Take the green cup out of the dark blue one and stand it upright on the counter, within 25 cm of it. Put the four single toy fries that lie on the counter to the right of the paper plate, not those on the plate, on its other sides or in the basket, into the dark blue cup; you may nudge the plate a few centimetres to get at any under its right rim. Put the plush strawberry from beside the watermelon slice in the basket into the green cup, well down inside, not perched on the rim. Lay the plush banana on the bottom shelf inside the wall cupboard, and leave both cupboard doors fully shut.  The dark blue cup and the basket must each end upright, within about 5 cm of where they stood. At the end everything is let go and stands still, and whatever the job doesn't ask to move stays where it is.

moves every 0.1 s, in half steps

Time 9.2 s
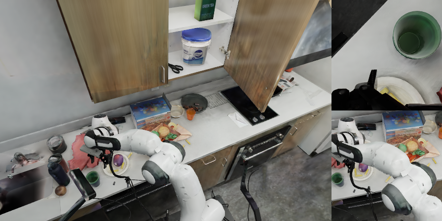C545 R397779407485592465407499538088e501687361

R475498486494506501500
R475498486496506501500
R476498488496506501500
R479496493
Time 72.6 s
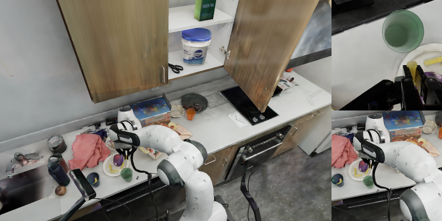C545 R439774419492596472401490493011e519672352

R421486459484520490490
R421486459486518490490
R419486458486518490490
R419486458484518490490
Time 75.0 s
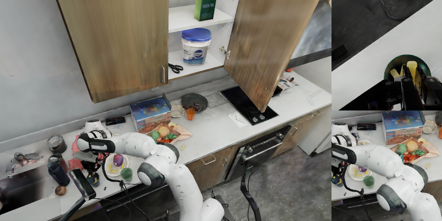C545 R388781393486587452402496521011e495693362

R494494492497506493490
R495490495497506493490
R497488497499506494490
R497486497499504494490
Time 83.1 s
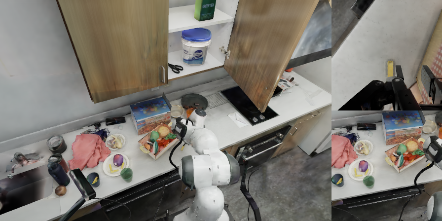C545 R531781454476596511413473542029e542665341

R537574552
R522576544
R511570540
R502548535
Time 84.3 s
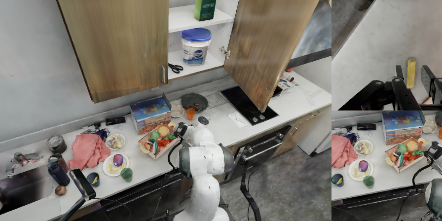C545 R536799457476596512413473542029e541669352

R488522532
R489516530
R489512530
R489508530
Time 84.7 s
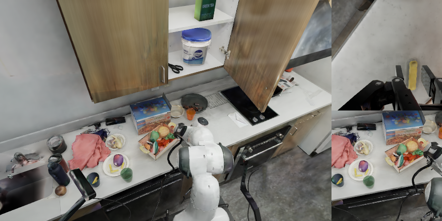C545 R536800457476596512413473542029e540670353

R489508530
R489508530
R491508529
R495508521
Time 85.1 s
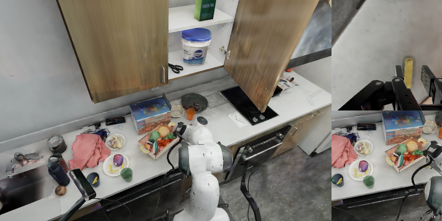C545 R535801459476596513413472541029e540670355

R499504512
R501500504
hold
R499494496
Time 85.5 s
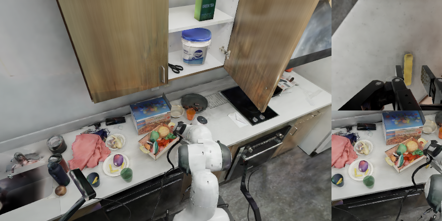C545 R535802462476596513413472541029e540672357

R497496493
R497496493
R497496493
R497496493
R497496493
R497496493
R497496493
R497496493
R499496494
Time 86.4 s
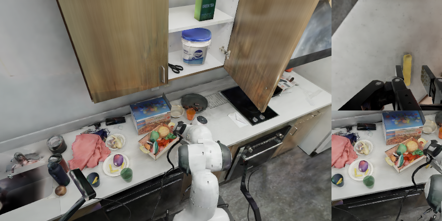C545 R534801461475596513413472541029e540671357

R499498496
R501500496
R501502496
hold
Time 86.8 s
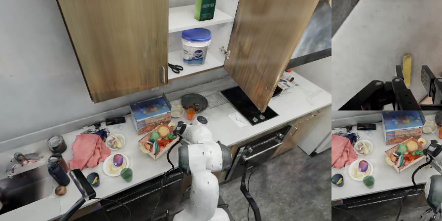C545 R534801461475596512413472541029e540671356

hold
hold
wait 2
R500504502506492491500
R498508501512482482500
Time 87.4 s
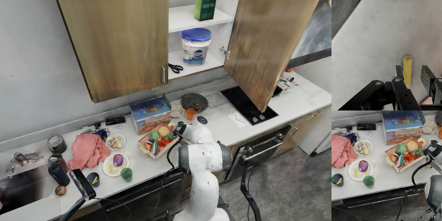C545 R534801461476596513412473540029e540671356

R495512503521472474500
R493514503524468469500
R491522502518474475500
R493524503512484484500
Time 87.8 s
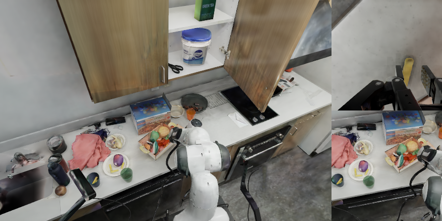C545 R533804460484597518406480526029e538671355

R499524506509490490500
R504524511506494491500
R503522513506496493500
R500524516503496495500
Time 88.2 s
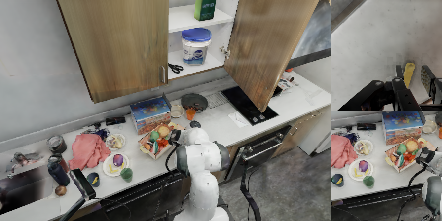C545 R533805460485597519405481524029e538671356

R500526516503496495500
R500526518503498495500
R499524520505498495500
R499522520505498495500
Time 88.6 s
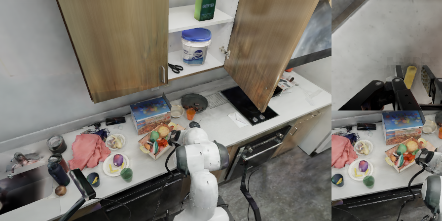C545 R533807460486597519405482523029e538671357

R499522520505498497500
R499518520
R502516519
R501514521
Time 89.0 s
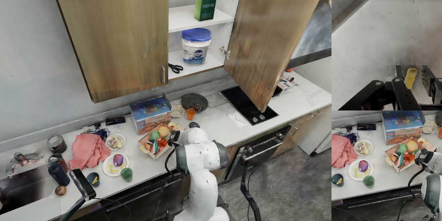C545 R532808460486597519404482523029e537672358

R501512521
R501512521
R501512521
R502512519
R501508515
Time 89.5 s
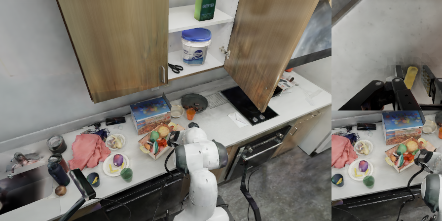C545 R532809461487597521404482522029e537673359

R502504511
R501500506
hold
hold
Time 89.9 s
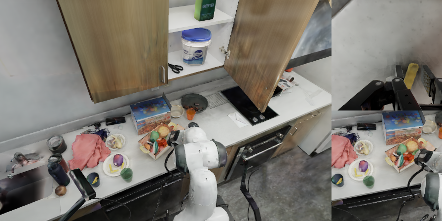C545 R533810462487597521404482522029e537673360

hold
R499498496
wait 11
R501498496500500500470
R500498498500500500470
R500498498500500500473
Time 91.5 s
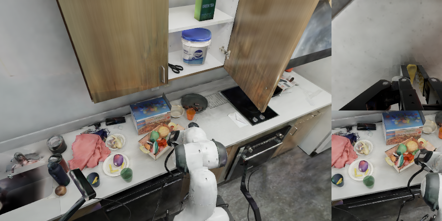C545 R533810462487597521404482522014e537673360

R500498498500500500483
R500498498500500500488
R500500500500500500488
R500500500500500500488
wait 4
R502452499
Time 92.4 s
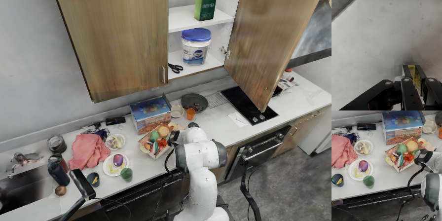C545 R533809462487597521404482522011e537673359

R503404495
R507360489
R506336483
R492330473
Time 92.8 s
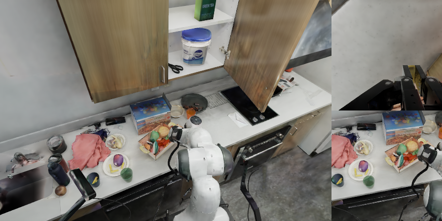C545 R533791462486596522404481520011e540668348

R479338466496504499490
R452374460490506500490
R434408456485510501490
R422450457484512500490
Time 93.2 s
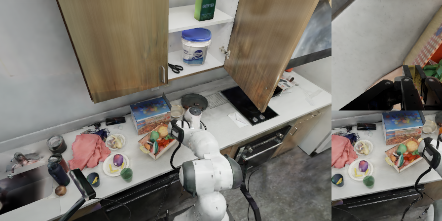C545 R526771456484597520405479522011e542663334

R419478460484512500490
R418496464484512500490
R420504465484512500490
R420504465486512499490
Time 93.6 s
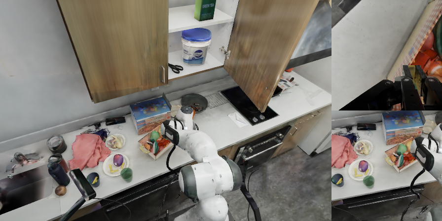C545 R513770450482597514406479526011e541663331

R418502462485512501490
R417502462485514501490
R417500460485514501490
R415500459485514503490
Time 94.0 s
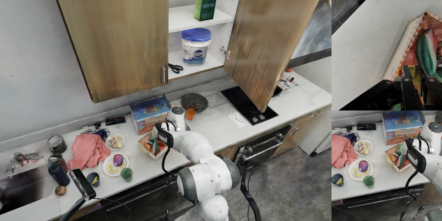C545 R500770444481598509407479531011e539663330

R413500461485512503490
R413500461485512505490
R410500462485514505490
R410498464485514505490
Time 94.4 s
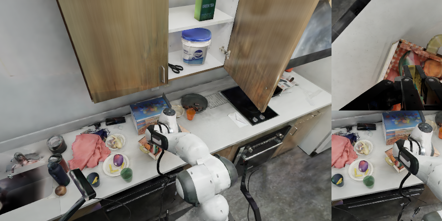C545 R487771438479598504409479535011e538663330

R409500466485514503490
R409500468485514503490
R407502468483514502490
R406504470483512504490
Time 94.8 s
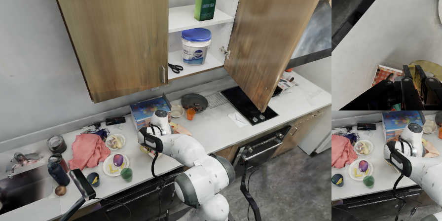C545 R474770431476597500411478539011e536663330

R404506471483512504490
R404508473483512502490
R404508473483514502490
R402508473483514502490
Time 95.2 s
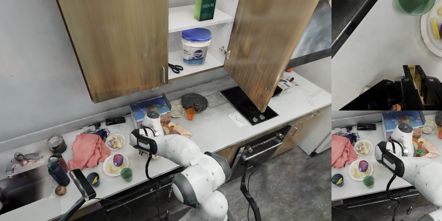C545 R462770426474596496412478543011e534663331

R402508473483514502490
R402508473481512502490
R402508473481512502490
R400508472481512502490
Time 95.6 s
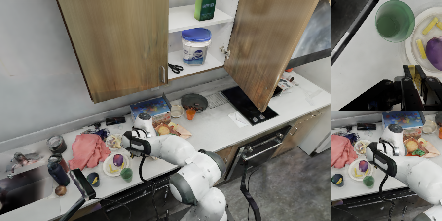C545 R448770419471595491415478548011e531664334

R400508472483514502490
R400508470483514502490
R400508470483514502490
R398510472483512502490
